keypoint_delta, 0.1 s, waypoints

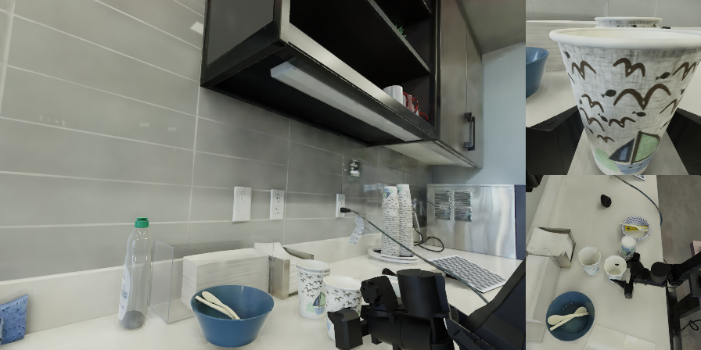R 190 244 572, -51 17 85, 86 -1 52, 66. Camera 295, 0 -8 100, 100 -6 0

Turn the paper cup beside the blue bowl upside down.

R502478496504516497489484498
